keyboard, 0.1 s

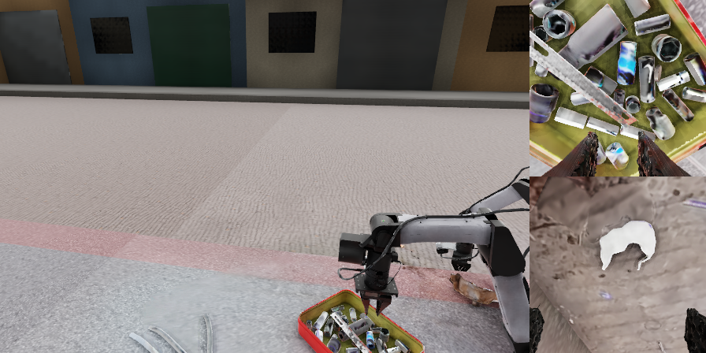R 830 829 1112, 4 100 -4, 57 2 82, 88. L 287 626 663, 1 100 -1, 98 -1 -17, 27. Camera 1063, 0 35 94, 100 0 0

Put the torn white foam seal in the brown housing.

R> a1 f10 L> x1
